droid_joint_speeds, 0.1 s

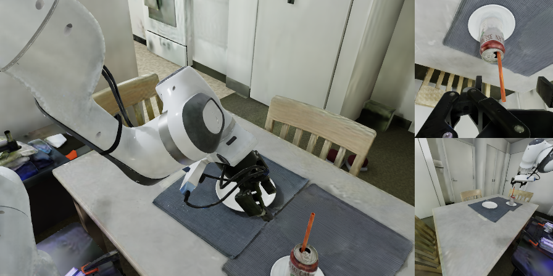R joints -16 -15 -4 -154 -66 155 95, 445 -194 256, 30 -50 -81, 86 51 0, 70. Camera 28 -430 783, 56 57 -60, 72 -70 0

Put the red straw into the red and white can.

[-0.01, 0.01, 0.01, 0.01, 0.00, 0.01, -0.01, 0.17]
